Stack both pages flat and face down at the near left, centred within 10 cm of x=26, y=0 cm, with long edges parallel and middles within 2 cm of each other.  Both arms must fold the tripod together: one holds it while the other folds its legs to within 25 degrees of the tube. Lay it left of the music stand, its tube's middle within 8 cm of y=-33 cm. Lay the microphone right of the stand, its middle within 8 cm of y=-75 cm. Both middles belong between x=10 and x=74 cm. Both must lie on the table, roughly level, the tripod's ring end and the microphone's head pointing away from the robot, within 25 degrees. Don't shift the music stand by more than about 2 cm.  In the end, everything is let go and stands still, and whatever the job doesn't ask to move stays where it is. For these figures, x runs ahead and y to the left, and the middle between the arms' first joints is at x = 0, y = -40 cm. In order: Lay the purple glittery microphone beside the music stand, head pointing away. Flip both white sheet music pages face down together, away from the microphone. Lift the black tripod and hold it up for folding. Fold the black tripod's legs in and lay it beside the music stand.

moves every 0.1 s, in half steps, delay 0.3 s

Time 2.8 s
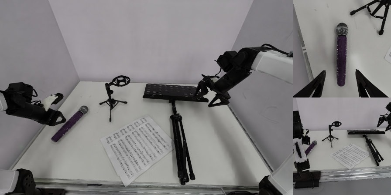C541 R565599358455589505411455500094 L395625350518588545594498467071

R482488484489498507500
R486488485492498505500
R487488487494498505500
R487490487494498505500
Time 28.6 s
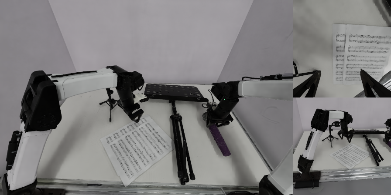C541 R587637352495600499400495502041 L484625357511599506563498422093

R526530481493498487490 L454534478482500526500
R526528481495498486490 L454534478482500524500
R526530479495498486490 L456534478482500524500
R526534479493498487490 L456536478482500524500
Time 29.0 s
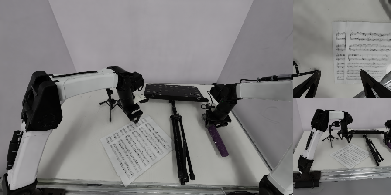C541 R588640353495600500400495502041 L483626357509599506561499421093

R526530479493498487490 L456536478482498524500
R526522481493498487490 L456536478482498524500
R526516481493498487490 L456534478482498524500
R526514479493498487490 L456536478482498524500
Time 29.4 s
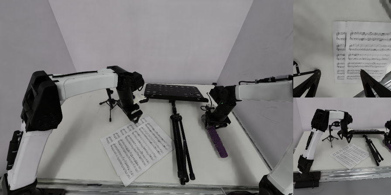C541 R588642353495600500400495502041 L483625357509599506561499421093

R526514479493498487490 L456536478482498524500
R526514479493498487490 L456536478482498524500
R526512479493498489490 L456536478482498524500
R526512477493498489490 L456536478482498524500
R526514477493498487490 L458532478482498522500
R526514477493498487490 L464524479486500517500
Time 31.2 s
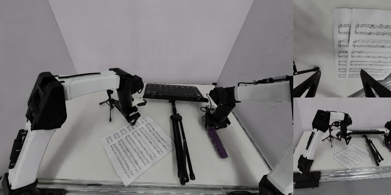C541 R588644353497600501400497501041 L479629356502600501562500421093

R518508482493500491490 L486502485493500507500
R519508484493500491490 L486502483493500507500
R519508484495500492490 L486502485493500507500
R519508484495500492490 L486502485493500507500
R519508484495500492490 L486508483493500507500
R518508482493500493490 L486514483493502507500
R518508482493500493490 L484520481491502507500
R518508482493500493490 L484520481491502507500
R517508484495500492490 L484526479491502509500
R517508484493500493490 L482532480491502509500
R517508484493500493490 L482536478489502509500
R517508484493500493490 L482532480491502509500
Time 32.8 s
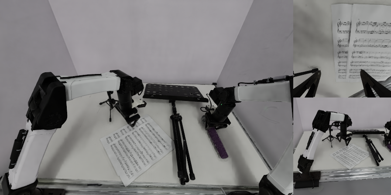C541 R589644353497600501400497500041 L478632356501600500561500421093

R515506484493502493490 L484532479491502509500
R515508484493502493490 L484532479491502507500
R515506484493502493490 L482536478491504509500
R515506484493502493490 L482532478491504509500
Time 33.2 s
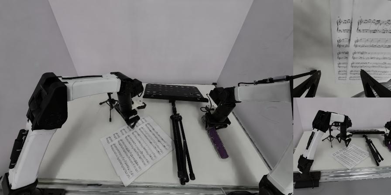C541 R589644353497600501400497500041 L478634355500600500561500421093

R515506484493502493490 L482532478491504509500
R515506484493502493490 L484532477491502507500
R513506485493502495490 L482536478489502509500
R511506485493502495490 L484536477489502509500
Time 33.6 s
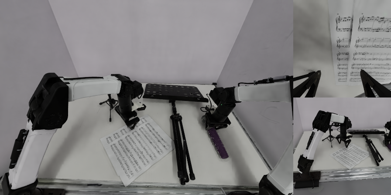C541 R589644353497600501400497500041 L478636355500600499560499420093

R507506485494502497490 L484536479491502507500
R507506485494502497490 L484534477491502507500
R507506485494502497490 L484532477491502507500
R507506485494502497490 L484530479493502507500
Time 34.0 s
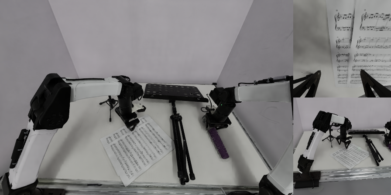C541 R590644353499600501400499500041 L477639355499600498560499420093

R507506485494502497490 L484528479493502507500
R507506485494502499490 L484534477491502507500
R505506485494502499490 L484532479491502507500
R505506485494502499490 L484530479491502507500
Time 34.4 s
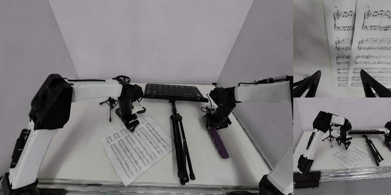C541 R590644353499600501400499500041 L477641354499600498560499420093

R505504485494502499490 L484532477491502507500
R505504485494502499490 L484534477491500507500
R505504485494502499490 L484530477491500507500
R505506485494502499490 L484532477491500507500
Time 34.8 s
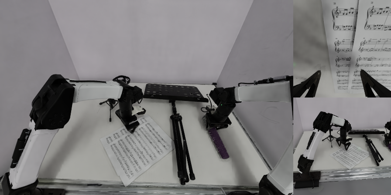C541 R590644353499600501400499500041 L477644354499600498559499420093

R505506485494502499490 L482534478491500507500
R505504485494502499490 L482530478491500507500
R505504485494502499490 L484532477491500507500
R505504487494502499490 L484534477491500507500
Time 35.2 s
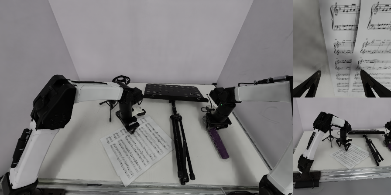C541 R590644353499600501400499500041 L477646354499600498559499420093

R505504485494502499490 L484532477491500507500
R505504487494502499490 L484530477491500507500
R505504487 L500500500500500500500
R505504487494502499490
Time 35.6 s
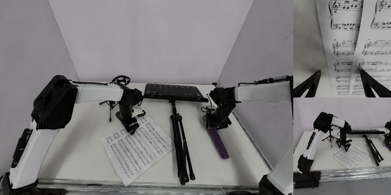C541 R590644353499600501400499500041 L477647354499600498559499420093

R505504487 L500498500
R503504488 L500496498
R503504488 L500494498
R503504488 L500492498
R503504488 L500492498
R503504488 L498490498
R503504488 L498490498
R501502494498500498526 L500490498500500500460
R500500500500500500526 L500490498500500500460
R500500500500500500524 L496490498500500502460
R490492523510498503500 L494492499500500504460
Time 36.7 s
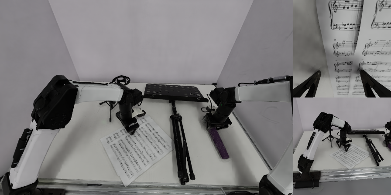C541 R590644353500600500400500500041 L477647354499600498559499420086

R486456538517498506500 L496492496500500502460
R484426540517498506500 L499494488498502500467
R482412542519498506500 L502494484496502500486
R477386551525498510500 L504494481494502501492
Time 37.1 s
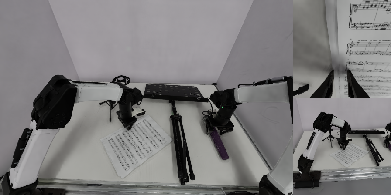C541 R593646347503600492400503501065 L476647356499600500560501420024

R474374547527498509500 L504494481494502501492
R472368539523498510500 L504494481494502499492
R471392535521498510500 L504494481
R456402518519496514500 L504494481
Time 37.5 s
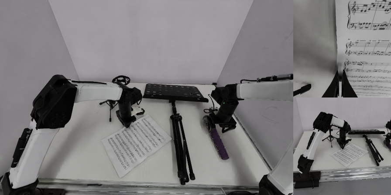C541 R593639347503599490400503501065 L476647357498600501561502420008

R442406504518496516500 L504494481
R430396499520498520500 L504494481494502501492
R429404511524496520500 L502494482
R424408505522498524500 L502494484
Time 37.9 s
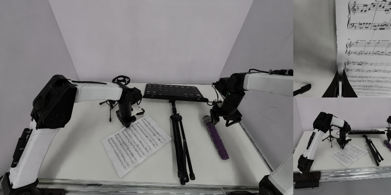C541 R593627347503599490400503502065 L476647357498600501561502420008

R419412496518498524500 L501494486
R408408489519498528500 L501494486
R417416498521498526500 L501494486
R404402485521498530500 L487460487
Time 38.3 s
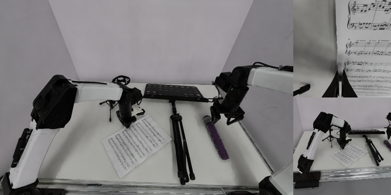C541 R587618343501600490400501503065 L476647356499600501560501420008

R393390474519500534500 L473426487
R404404483519498532500 L460400486
R427424495519500528500 L454376486
R453450509516502523500 L451364495504502498492
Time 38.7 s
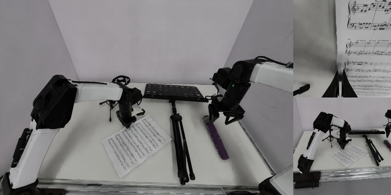C541 R579610337497599490400497503065 L476647356498600500560501420008

R462462518516500521500 L462388498
R462464524518498520500 L452404487506502501492
R460464526520496520500 L441418476507502505492
R460464526520496520500 L427416469509502509492
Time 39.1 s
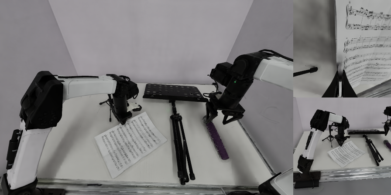C541 R573603333493599490400493503065 L471634354498600498560500420008

R461464528520496520500 L433428474509500509492
R463464528520496520500 L425434473511500511492
R461464528522496520500 L418444468514500515492
R461464528522496520500 L406448459514502517492
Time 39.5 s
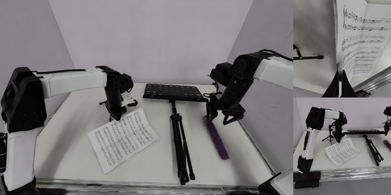C541 R573603332493599489400493504065 L466624352498600501559502419008

R461464530522496522500 L423450471514500515492
R461464530522496522500 L423446473515500513492
R461464530522496520500 L419452472516500515492
R459464528522494520500 L406454463516500519492
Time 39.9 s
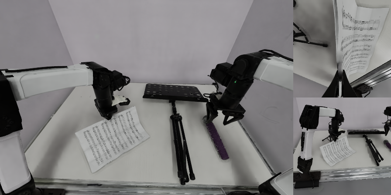C541 R573603332493599489400493504065 L456617347494600506558508419008

R461464530522494520500 L421456472516500517492
R463464530522496520500 L421452474516500517492
R463464530522496520500 L417456470516500517492
R461464530522496520500 L404456461514500519492
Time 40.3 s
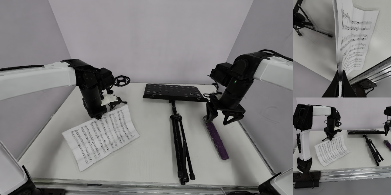C541 R573603332493599489400493504065 L447611343490599513558516420008

R461464530522496520500 L418460468514500517492
R461464530522496520500 L418456468514500517492
R463464530522496520500 L416460468514500519492
R463464530522496520500 L404460461514500523492
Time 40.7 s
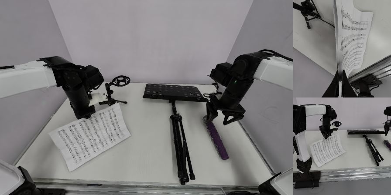C541 R573603332493599489400493504065 L438605338487597520557524421008

R465468528520496520500 L418464468512500519492
R466472525520496518500 L416460480514500521492
R468472525520496518500 L411464493514500523492
R468472525520496516500 L399462498517498526492
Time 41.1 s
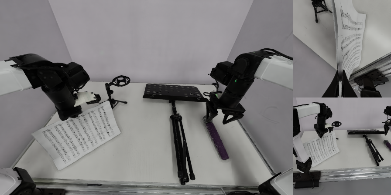C541 R572603333491599490400492504065 L428599334483595527555532423008

R469472527520496516500 L417470496514500523492
R471472527520496516500 L425468517514502521492
R471472527520496516500 L430474539514502523492
R471472527520496516500 L424474560518502522492
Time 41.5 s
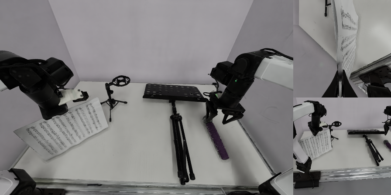C541 R572602333491599490401491504065 L417593333478591534554541426008

R470472525520496516500 L445476554518502518492
R470472525520496516500 L452478567518504518492
R472474523517496514500 L457480577518504518492
R476480520515496513500 L449480591520502518492
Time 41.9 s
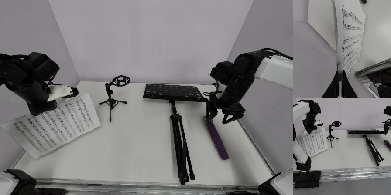C541 R572602333490599490401491504065 L407589337471587539552549429008

R476482520515496511500 L458478579520500516492
R478484518513496511500 L460470580522502516492
R478484518513496511500 L460464586524502516492
R478484518513496511500 L449460597526500516492
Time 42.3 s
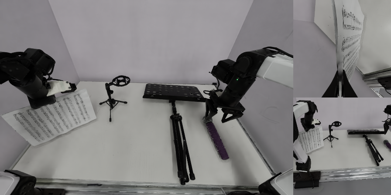C541 R571601334488599493401489504065 L401589346467584543548554431008

R478484518513496511500 L458460583525500514492
R478484518513496511500 L461468576525500512492
R478484518513496511500 L465476572523500512492
R481484516513496509500 L470494559519498510492
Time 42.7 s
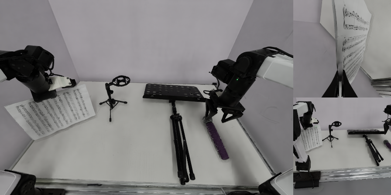C541 R571601334488599493401489504065 L396589356464580548544560433008

R485486512511496507500 L476512545515498509492
R492492505506498503500 L493526515513498507492
R496498502 L505538489509498505492
L515540470511496505492
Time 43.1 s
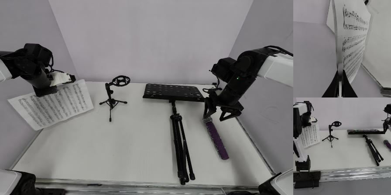C541 R569600335485599496401485503065 L392589365462576553542565437008

L526532459514496503492
L519512470516494502492
L519512468516492502492
L521516466516490502492
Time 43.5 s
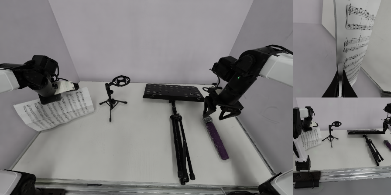C541 R569599336484599498401484502065 L394599362462577552539564434008

L529530451514490503492
L533532445514490501492
L529530445514488501492
L529530445514486501492
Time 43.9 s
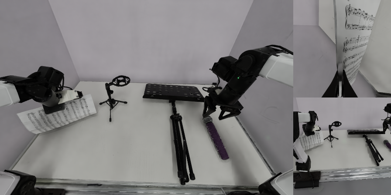C541 R569599336484599498401484502065 L399605355462576553538565434008

L516520460514486501492
L514522456512484501492
L513528448510484503492
L520536438508486503492
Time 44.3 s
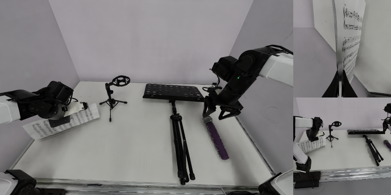C541 R569599336484599498401484502065 L407612346464575555537566434008

L513528448508488503492
L507528449508484503492
L509528447510484503492
L516536440511486505492
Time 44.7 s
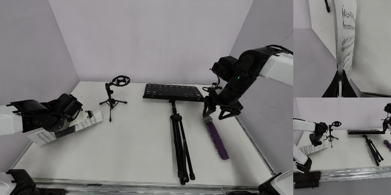C541 R569599336484599498401484502065 L413618338464575556537566435008

L509532449509486505492
L500528458509484505492
L494520464509484505492
L495518466509486507492
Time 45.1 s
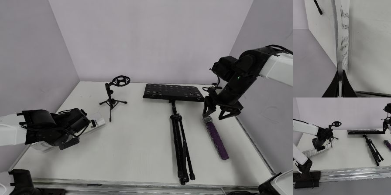C541 R569599336484599498401484502065 L418623331465575556537567435008

L495516470509488507492
L490510477509488507492
L486506483509490507492
L486504485509492507492
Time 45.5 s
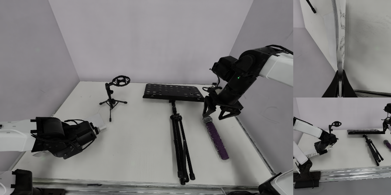C541 R569599336484599498401484502065 L423628324463575555539566436008

L487504487509494509492
L487504487509494509492
L487504489507494509492
L483500492507494509492
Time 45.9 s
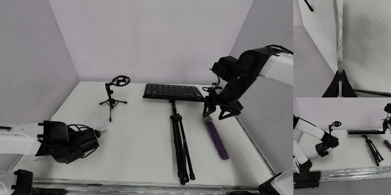C541 R569599336484599498401484502065 L424630322463575555541566438008

L481496496507496509492
L482494500507496509492
L480494500507498509492
L480494500507498509492
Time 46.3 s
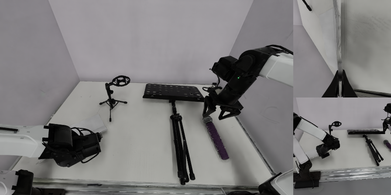C541 R569599336484599498401484502065 L425632320462575555542567438008

L480492500507498509492
L482492502507498509492
L482492502507498509492
L482492502507500509492
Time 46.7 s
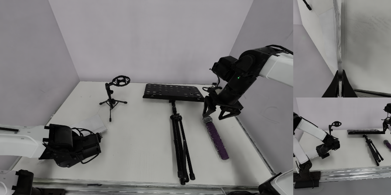C541 R569599336484599498401484502065 L425632319462575555543567439008

L482492502507500509492
L482492502507500509492
L482492502507500509492
L482492502507500509492
L482492502507498507492
L488492503505498506492
L492494503
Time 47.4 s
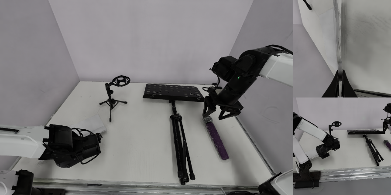C541 R569599336484599498401484502065 L425632319461574555542567439008

L496496502
L496496502
L498496500
L498496500
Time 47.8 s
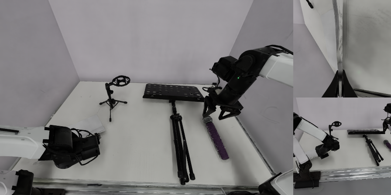C541 R569599336484599498401484502065 L423631319459572556540569440008

L498496500
L498496502
L498496502
hold
hold
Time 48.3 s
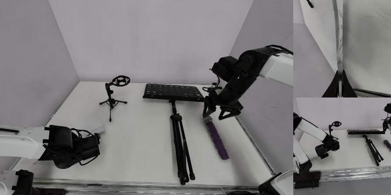C541 R569599336484599498401484502065 L423631319459572556540570440008

hold
L504484498493500495540
L505470493485500487540
L515452492476500476540
L525440493468498465519
L535452511482496462514
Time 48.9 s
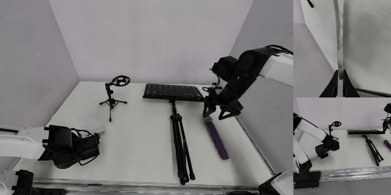C541 R569599336484599498401484502065 L422631319459572556540570440029

L541472524496496464506
L546488536513494465500
L555490551524490461500
L560486562534488456500
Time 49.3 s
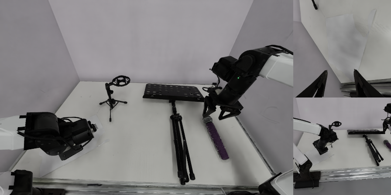C541 R569599336484599498401484502065 L424622320468580550552559439063

L559486569540484454500
L555484571544482455500
L553482573546480455500
L554476577548478455500
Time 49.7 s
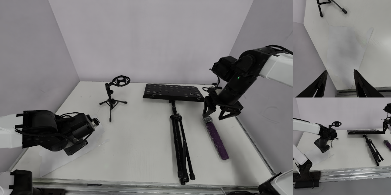C541 R569599336484599498401484502065 L429621325476579556562557446063

L552476579548478455500
L552476579548478455500
L550474579550478453500
L552470579550478453500
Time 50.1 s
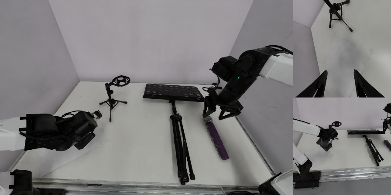C541 R569599336484599498401484502065 L434621333483571568575554462063

L550468579551478451500
L550464579551478451500
L548464580553478451500
L548458580553478451500
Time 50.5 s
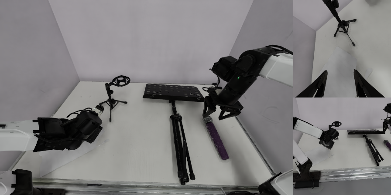C541 R569599336484599498401484502065 L440620342487560579585548479063

L548456578553478451500
L534458559542484458500
L532456555542484460500
L529454551540486460500
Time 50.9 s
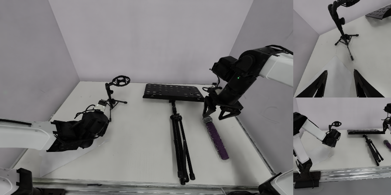C541 R569599336484599498401484502065 L445620350487547587592538493063

L529460551538486462500
L522464540529490469500
L522456538529492469500
L522452538527492471500
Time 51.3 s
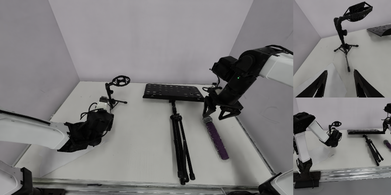C541 R569599336484599498401484502065 L449619357486533593597525506063

L524458538527494471500
L524464538526494473500
L524462536526494473500
L524460536524494476500
